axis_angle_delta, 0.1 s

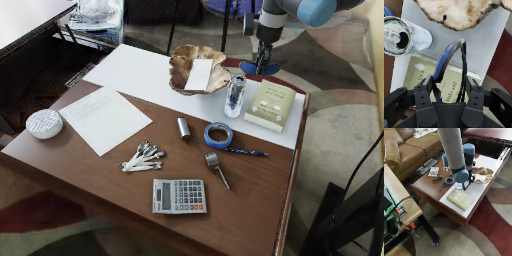R 570 -123 164, -1 0 -100, 48 -88 -1, 50. Camera 337 610 691, 37 -53 -76, -81 -59 3

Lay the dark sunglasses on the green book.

position: -7.1 -1.2 2.3; rotation: -0.02 -0.03 1.00 10.3; gripper: 1.0
